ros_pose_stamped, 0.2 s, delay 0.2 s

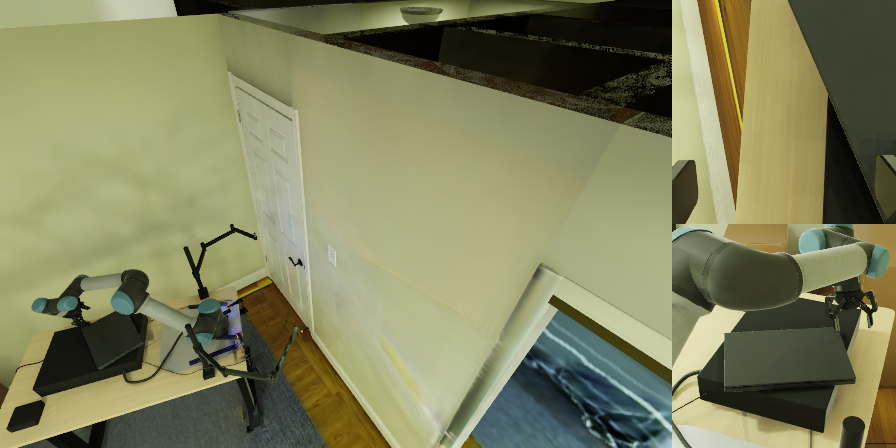R 714 -179 60, -31 -33 -89, -15 94 -30, 85. Camera -422 1311 1686, -20 -75 -63, -97 26 0
pose: {position: {x: 0.7138, y: -0.1787, z: 0.0598}, orientation: {x: 0.048, y: -0.971, z: 0.164, w: 0.169}}
gripper: {position: 0.0848}

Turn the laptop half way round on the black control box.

pose: {position: {x: 0.5959, y: -0.2577, z: 0.0561}, orientation: {x: -0.281, y: -0.914, z: 0.065, w: 0.285}}
gripper: {position: 0.0850}
